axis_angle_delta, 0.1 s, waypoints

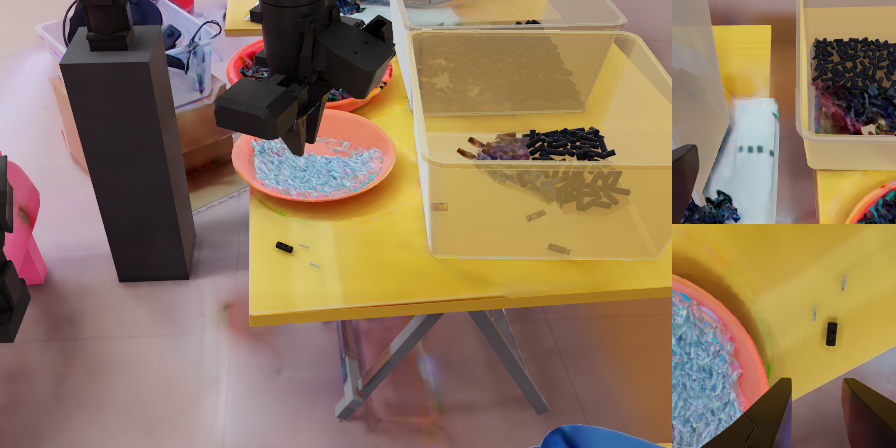R 309 -217 136, 3 2 -100, -51 -86 -3, 19. L 349 316 304, 79 2 -62, 2 -100 -1, 86. Camera 308 -787 499, 4 77 -64, 100 -6 0

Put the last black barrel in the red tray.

right position: -1.1 -0.9 -6.1; rotation: -0.18 0.61 -0.77 4.0; gripper: 2.1
left position: 0.0 0.0 0.0
